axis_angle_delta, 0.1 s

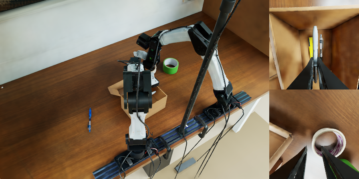R 415 -66 41, 16 12 -98, 56 -83 -1, 36. L 229 77 80, -1 -29 -96, -100 -7 3, 10. Camera -395 496 1045, 55 -32 -77, -50 -86 0

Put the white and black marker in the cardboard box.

right position: 0.2 0.4 -1.3; rotation: 0.17 0.39 0.91 0.3; gripper: 3.6
left position: -1.8 0.8 -3.8; rotation: 0.43 0.89 0.17 5.2; gripper: 0.0
